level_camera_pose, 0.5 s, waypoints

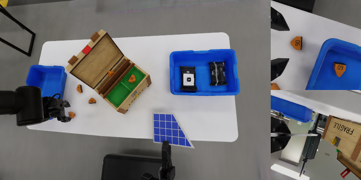R 11 767 -64, 1 -20 98, -35 -92 -18, 5. L -506 781 87, -17 99 -3, -20 -1 98, 61. Camera 855, -17 96 24, 99 17 0
R503692234501480598465408482005 L374695272483599497480499598061

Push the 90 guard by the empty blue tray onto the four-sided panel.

R503692234501480598465408482000 L371710270482598497482500598052
